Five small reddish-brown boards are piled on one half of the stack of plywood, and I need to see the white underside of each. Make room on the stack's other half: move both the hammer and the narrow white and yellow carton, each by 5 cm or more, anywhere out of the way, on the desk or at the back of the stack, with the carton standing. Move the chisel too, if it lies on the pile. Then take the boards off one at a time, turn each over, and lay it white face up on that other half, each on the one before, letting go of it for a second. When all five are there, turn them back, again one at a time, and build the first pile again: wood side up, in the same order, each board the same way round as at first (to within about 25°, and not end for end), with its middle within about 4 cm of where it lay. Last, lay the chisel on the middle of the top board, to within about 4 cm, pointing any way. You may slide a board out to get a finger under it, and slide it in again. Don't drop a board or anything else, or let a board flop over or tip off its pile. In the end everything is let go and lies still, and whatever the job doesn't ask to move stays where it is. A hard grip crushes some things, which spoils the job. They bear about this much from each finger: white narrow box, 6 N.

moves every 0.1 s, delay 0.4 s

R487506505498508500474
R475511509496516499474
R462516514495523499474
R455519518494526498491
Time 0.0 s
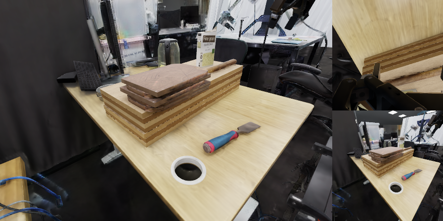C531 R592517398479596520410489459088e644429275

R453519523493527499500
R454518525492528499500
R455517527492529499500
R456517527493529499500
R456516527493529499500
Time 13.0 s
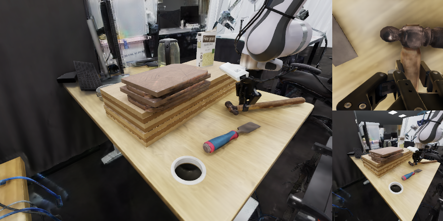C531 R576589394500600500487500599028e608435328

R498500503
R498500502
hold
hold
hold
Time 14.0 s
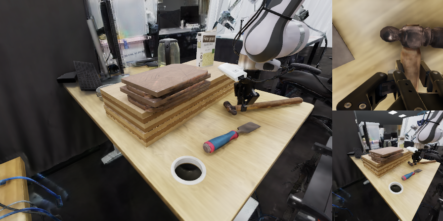C531 R575589395500600500486500599028e607435329

hold
hold
R500500500500500500530
R500500500500500500530
R500500500500500500530
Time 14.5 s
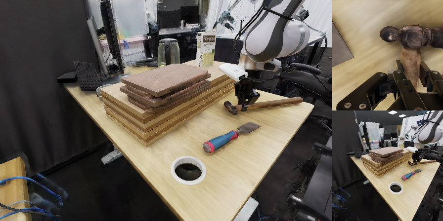C531 R575589395500600500485500599028e608435329

R501500499499500500522
R502501497499500500509
R502502496
R502502495
R502502495
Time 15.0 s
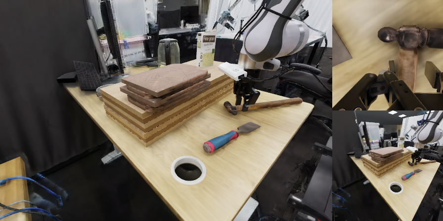C531 R575589396500600501485499599054e608435329

R502502495
R501502496
R501501497
R501501498
R500485499
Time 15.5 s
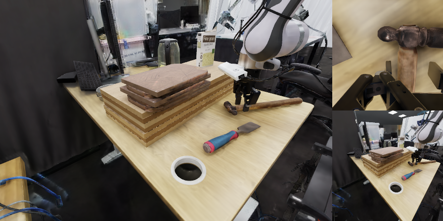C531 R575589396500600500485500599059e608435329

R500469500
R500454500501498500500
R499441502502496500500
R499436503504490499494
R501436503506485498494
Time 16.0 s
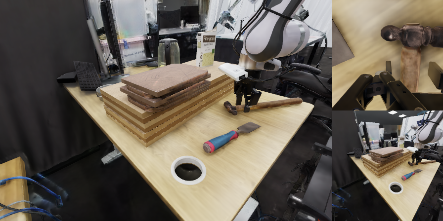C531 R575589395500600499485501599059e608435328

R502439503508480496494
R502442502509476496500
R501444501509475495500
R500445502509474495500
R499445504510474495500
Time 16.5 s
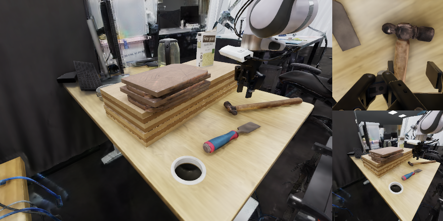C531 R574571396500600501476499597053e615429317

R498446507510473495500
R497446510510473495500
R496447513510473495500
R494447518510474495500
R492448523510474495500
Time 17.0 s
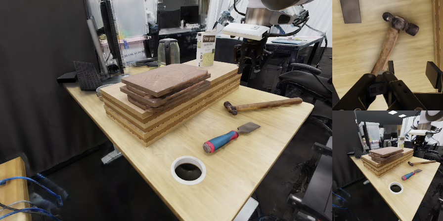C531 R574553399502599511446492584052e622426304

R490450528510474495500
R490452531510474495500
R489457536509474494500
R488460539509474494500
R485466543509475494500
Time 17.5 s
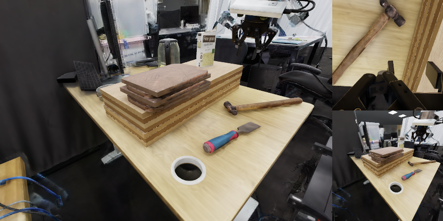C531 R572538402500598521423487562052e627425296

R483472547510475494500
R480483551510475494500
R477491555510474495500
R476503557509474495500
R475510556508475496500
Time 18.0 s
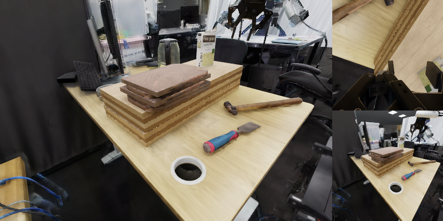C531 R568522414495595532405485528052e628425296

R475519553508475496500
R476525549509475496500
R478532542509475496500
R481536536509476496500
R484538530509478497500
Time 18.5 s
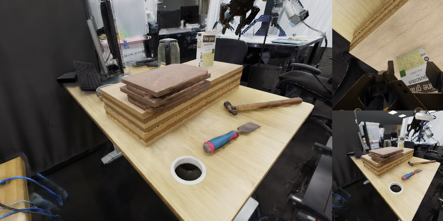C531 R563521429488591539401490493052e623426305

R487537526508481497500
R489525520506487498500
R489521519504492499500
R488516519503495500500
R488513520503497500500
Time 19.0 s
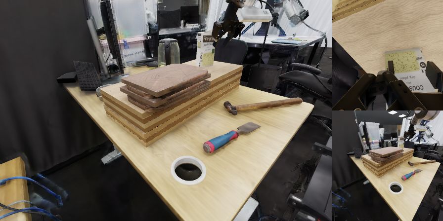C531 R557534440478588542408496461052e614429317

R489509518503498500500
R490508518
R490507517
R490506516
R490506516
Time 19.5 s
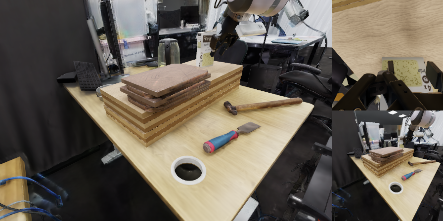C531 R556544443476588542413499452052e610433324

R491506516
R491506516
R491506516
R491504514
R492501513
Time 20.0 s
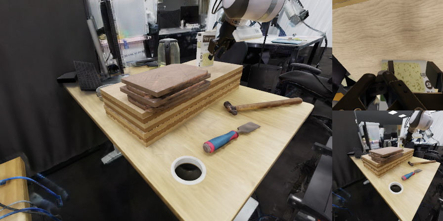C531 R555548445476588542413500451052e608435328

R492499512
R493497511
R493497511
R493497510
R494498509
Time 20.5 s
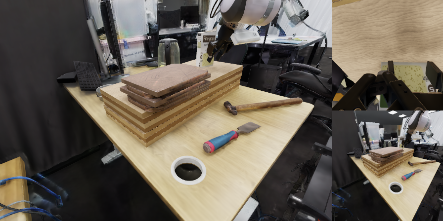C531 R554550447476588542413500451052e607436330

R496500506
R498501504
hold
hold
hold
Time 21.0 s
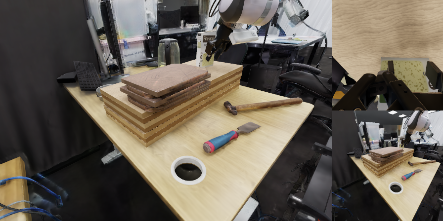C531 R553549449475587543413500451052e606437331

R501498498
R501498498
R501499498
R501499498
R501499498
R501499498
R501499498
R500505499
R500512500
R500518501
R500523502
R499523505
R497520508
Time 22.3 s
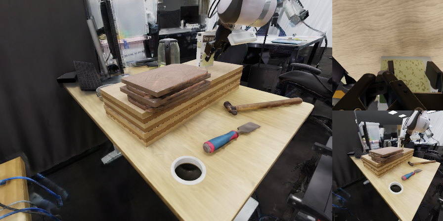C531 R552550450475587543413500451052e605438332

R494513512
R492507516
R489504520500497500500
R488504522500496500500
R488505523499494500500
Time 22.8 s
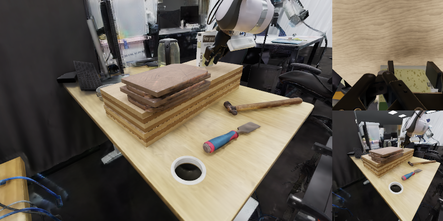C531 R552555450475587543413500451052e604439334

R488506525499493500500
R487507526499492500500
R485509527499492500500
R484511526498492500500
R483513526498493500500
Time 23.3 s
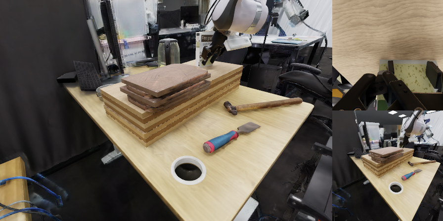C531 R549555455474586543415500447052e604442338

R482512525498495500500
R481509524499497500500
R485509518
R485508517
R486507515
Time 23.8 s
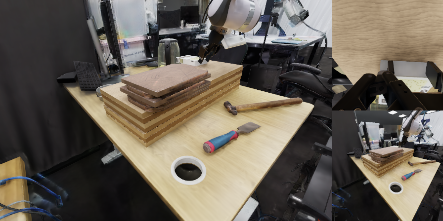C531 R545555463470586541420501440053e604446344

R486506515
R488506512
R489507511
R489507511
R489508511
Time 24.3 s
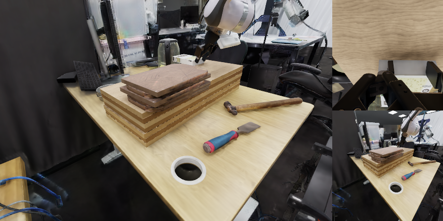C531 R542556468468586540421499438053e603450348

R489508512
R490508511
R492509509
R494509507
R495508506
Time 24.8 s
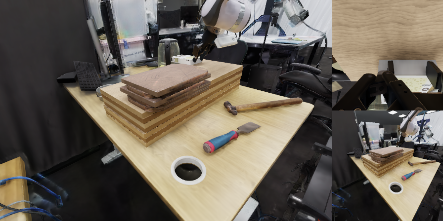C531 R539555471467586540422499438053e602452349

R495508506
R495508505
R496507505
R496506504
R498505503
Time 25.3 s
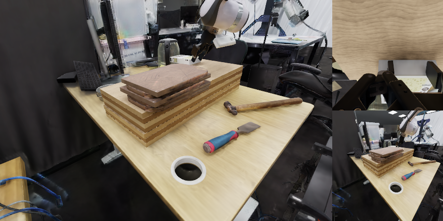C531 R538555472467586539422499437053e601453350

R499504502
R501502501
hold
R503498499
R503496498
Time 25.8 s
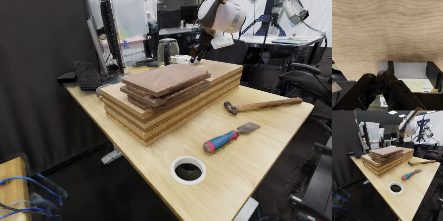C531 R537557473469587539422500437053e599455351

R503495498
R503496497
R503496497
R503496497
R502497497
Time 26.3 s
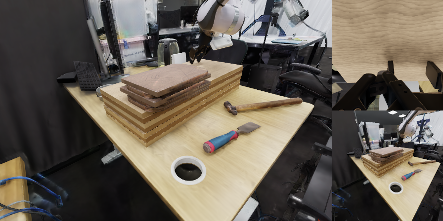C531 R536558474469587539422500438053e599456352

R502498496
R502500496
R503501495
R502502496
R502501497
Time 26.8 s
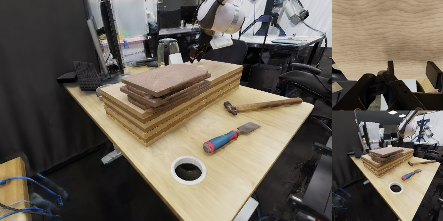C531 R536557474469586540422500438053e599456352

R501500498
hold
hold
hold
hold
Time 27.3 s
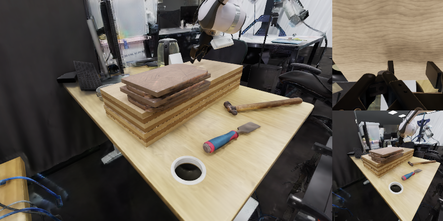C531 R537557473469587539422500438053e599455351

hold
R505490493
R511480486
R515470476
R517464468
R514461456498499499500
R511461446497498498500
R507465443496498498500
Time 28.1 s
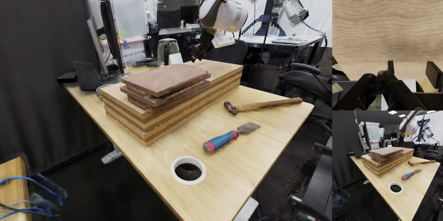C531 R538556473469587539421500438053e600454350

R503469444496498497500
R501473447496499497500
R501483463497500498500
R502483466497500498500
R502483466497500498500
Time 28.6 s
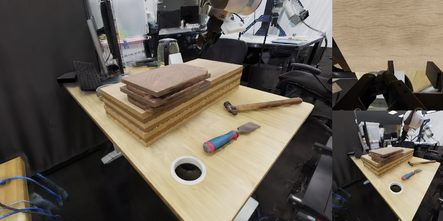C531 R542541458470588537423500437053e606441337

R502479462497500498500
R501481471
R501478468498500498500
R501477465498499498500
R500475461497499498500
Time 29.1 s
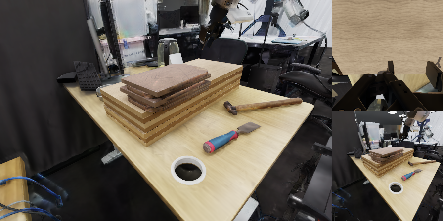C531 R542534443472590533424500435053e610433325

R500480470
R500478468498500499500
R500477466498500499500
R498475461498500498500
R497479469
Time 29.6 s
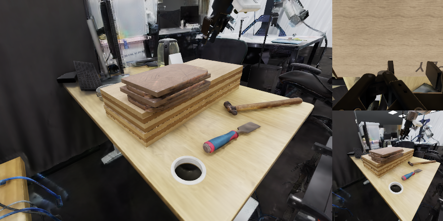C531 R542527430474592530425500434053e614429315

R496477467498499500500
R497476465498499500500
R497473461497499499500
R497477470
R496476468498499500500
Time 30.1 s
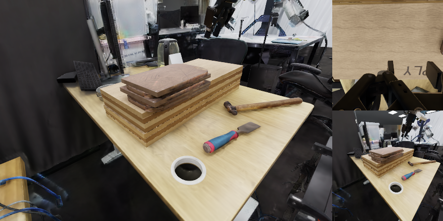C531 R542520418477593527425501434053e619426305

R496475466498499499500
R496475463
R495477470
R495478472499499500500
R496481476
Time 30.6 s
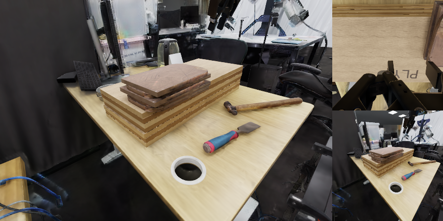C531 R542513405479595524426500433053e624425295

R495483479498499500500
R494484482
R494486485
R494487487
R494488488
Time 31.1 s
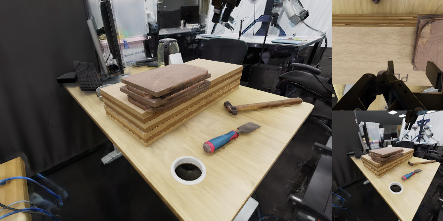C531 R542507394481596522427501432053e628425288

R494488489
R494488489499499501500
R493487489
R493488492
R493489494
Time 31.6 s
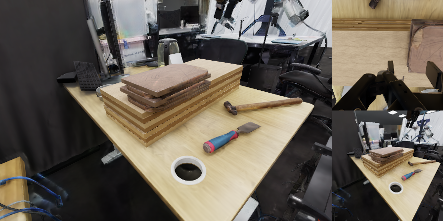C531 R542505390482596521427501432053e630425285

R493491497
R493492498
R493492498
R493492498
R493492498
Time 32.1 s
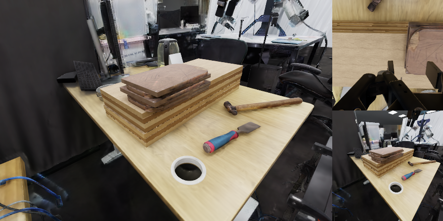C531 R543503387483596520427501432053e631426283

R494493500
R496494501
R497496502
R498499502
R498500501
R498502500
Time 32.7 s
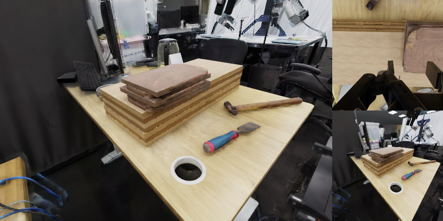C531 R541502386482596521427501431053e632426283

R498502500
R497502500
R497502500
R498502500
R498502501
R498502501
R499501501
hold
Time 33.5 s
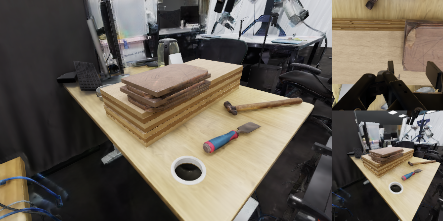C531 R541501386481596521427500432053e632426283

hold
hold
hold
hold
hold
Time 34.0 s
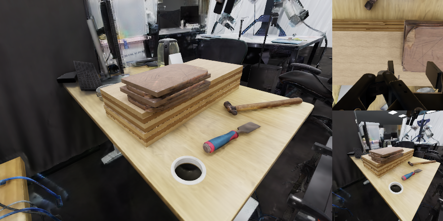C531 R541501386481596520427500432053e631426283

hold
R497505515502500502460
R495509529504501503460
R492514542506501505460
R494513536504501503465
R494515539505501503482
R493513542505501504488
R493512547507501505500
R495509537505501503500
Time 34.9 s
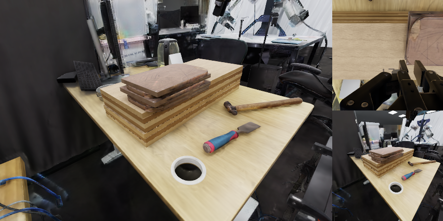C531 R539503393478595523427500432016e630425286

R495510538505501503500
R493510540506501504500
R491511545507502505500
R494510536506501504500
R493511538505501504500
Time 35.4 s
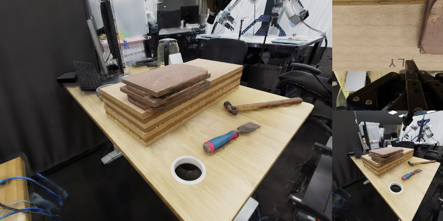C531 R537508407474592529425500433001e624425295

R492511540506501504500
R491510545507501505500
R493508536506501504500
R493510538506501504500
R492510540506501504500
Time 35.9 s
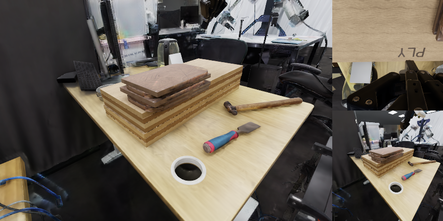C531 R534513420470588536424500435001e619426304

R491511545507501505500
R493508537505501503500
R492510539506501504500
R491509542506501504500
R490510546508501505500
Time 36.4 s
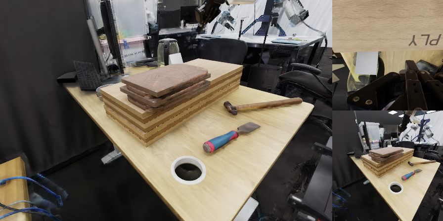C531 R532517434466584542423500437001e613428313

R492508537506501504500
R490509538506501504500
R488509540506501505500
R487508545507501506500
R489506536506500505500
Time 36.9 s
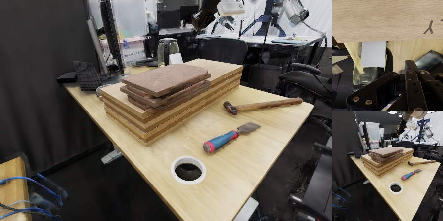C531 R530521448463579548421501438001e608433324

R489508539506501505500
R488508541507501505500
R487508546508501506500
R488505536506500505500
R488507539506501506500
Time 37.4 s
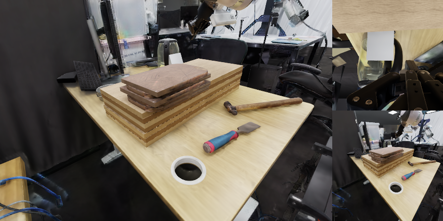C531 R528526462460575554420501440001e604440334

R488506542507501506500
R487506547508501507500
R488504537507501505500
R488506540507501506500
R486506542507501506500
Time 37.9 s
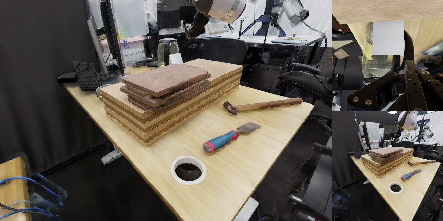C531 R525531475458569559419501441001e601448345

R485505543508500506500
R485507544508500506500
R484508544507501506500
R484508538506500505500
R483507531505500503500
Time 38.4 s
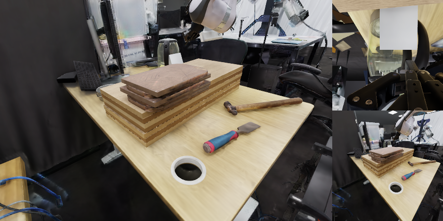C531 R523535488456563564418500443001e599460355

R482506525504499502500
R481505520504499501500
R482504518503498500500
R483504516503499499500
R486503514
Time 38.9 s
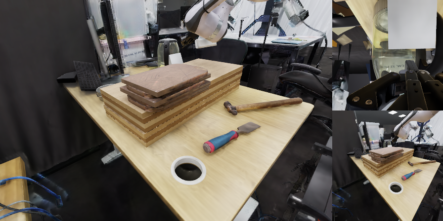C531 R520541501454558567417498445001e596474362

R489500511
R490499509
R490499508
R491499509
R491500509
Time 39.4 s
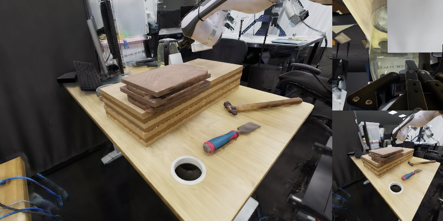C531 R516545506453557567418499443001e593484365

R491500508
R492498506
R493497505
R495496503
R496495502
